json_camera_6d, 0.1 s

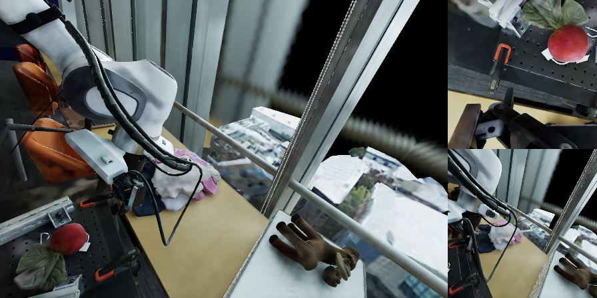R -284 133 447, -48 83 29, -78 -55 29, 88. Camera 578, 21 -84 -51
{"arm": {"position": [-0.284, 0.133, 0.447], "rotation": [-0.399, 0.091, -0.913, -0.784, -0.550, 0.288], "gripper": 0.088}}

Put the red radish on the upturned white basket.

{"arm": {"position": [-0.314, 0.143, 0.453], "rotation": [-0.402, 0.081, -0.912, -0.787, -0.540, 0.299], "gripper": 0.088}}
